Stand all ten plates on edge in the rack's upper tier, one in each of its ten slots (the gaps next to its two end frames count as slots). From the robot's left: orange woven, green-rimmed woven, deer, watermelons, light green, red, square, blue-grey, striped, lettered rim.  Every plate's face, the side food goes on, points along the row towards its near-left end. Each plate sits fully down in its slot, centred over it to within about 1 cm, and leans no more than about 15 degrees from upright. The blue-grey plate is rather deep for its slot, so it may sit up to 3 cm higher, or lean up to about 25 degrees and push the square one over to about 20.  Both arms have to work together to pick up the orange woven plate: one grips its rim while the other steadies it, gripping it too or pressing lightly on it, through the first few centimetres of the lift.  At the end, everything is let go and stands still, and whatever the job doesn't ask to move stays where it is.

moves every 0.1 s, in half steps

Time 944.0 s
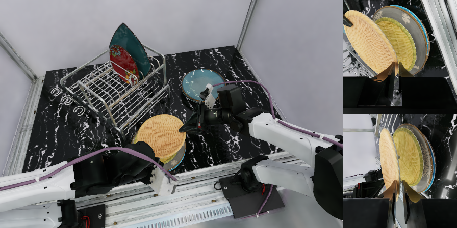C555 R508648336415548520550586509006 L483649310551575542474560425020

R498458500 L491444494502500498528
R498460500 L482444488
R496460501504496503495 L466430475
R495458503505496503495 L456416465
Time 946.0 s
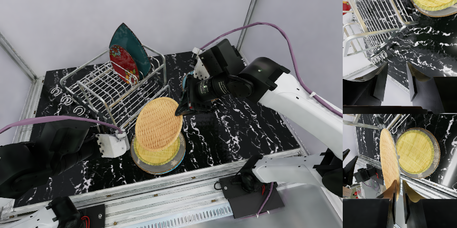C555 R503616333437572529578557528006 L440628319522569569525564428035

R506428501553508470495 L415500528508450489500
R503424507556510475495 L414498521508450489500
R500418510559510481495 L412498513510450490500
R497412514562510486495 L409498508510450490500
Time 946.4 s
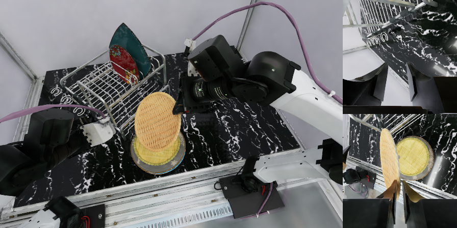C555 R501606329443569544581541542006 L426629322506567574544565438035

R495410515564512488495 L408498500512450492500
R492408517566512489495 L407498497512448492500
R491406514567512491495 L410500490512450492500
R491404514569514492495 L411500486511448494500
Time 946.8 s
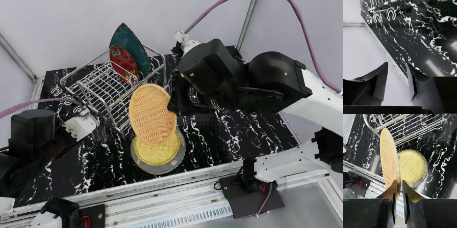C555 R498596325443558558581525554006 L411630321487564576560566454035

R489404512569514494495 L412500480513448495500
R487402512571514494495 L415498477513450497500
R480406506570516496495 L414500470515448497500
R473404503572516498495 L415498464515448497500
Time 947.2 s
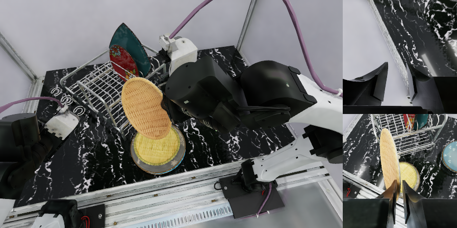C555 R493588321444544570579504561006 L398631317469561573570566474035

R458398516563516503495 L424498462515450499500
R451396531554516507495 L436496464513456498500
R452398543545518509495 L449496469512464500500
R472414539534516511495 L465496481510474500500
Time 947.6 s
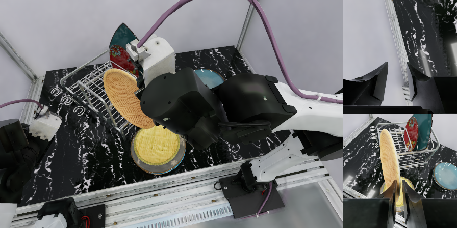C555 R484581321443528577578488562006 L388631311455558568574567492035

R481426541523516509495 L473498484508478500500
R487434544514516509495 L476496487508482500500
R487440544510516510495 L477494485508482500500
R486450540509514508495 L477494485508482500500
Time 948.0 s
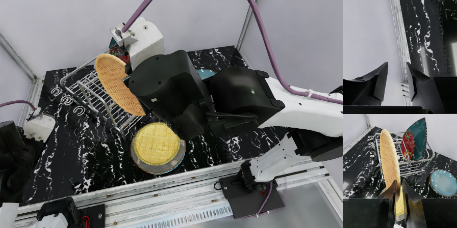C555 R480575325445523580580486559006 L385631309449557565574567499035

R488460530507510506495 L484494491506486499500
R491462525507508507495 L489496494506490499500
R492464521505506507495 L491496496506490499500
R492464521504506509495 L489498494506490499500
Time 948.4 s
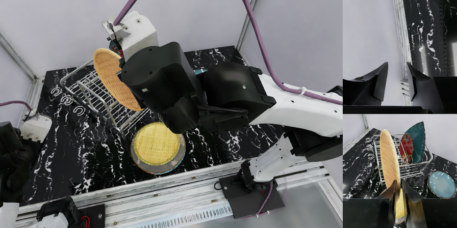C555 R479574328446522581580485558006 L383631308447556563574567502035

R489462522504506509495 L487496493506490499500
R489464522504506509495 L487496493506488499500
R492466519505506507495 L493496496506492499500
R495468515502506509495 L498496500506496499500
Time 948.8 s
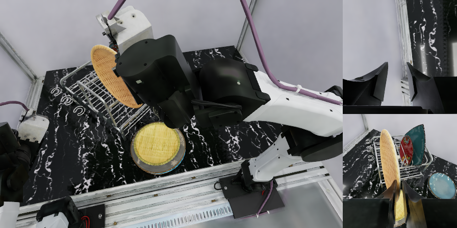C555 R477573329446522581580484558006 L382631307445556562574567505035

R500468512502506509495 L498496500506496499500
R502470511502506509495 L498496500506496499500
R504474511503508507495 L498496500506496499500
R504476511503508507495 L498496502504496499500
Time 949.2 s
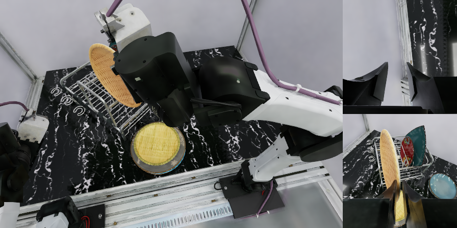C555 R476572329445522581580485558006 L382631307445556562574567505035

R504476511505508507495 L498496502504496499500
R506476511503508507495 L498496502504496499500
R506476511503508507495 L498496502504496499500
R506476511503508507495 L498496502506496499500
R506476511503508507495 L498496502
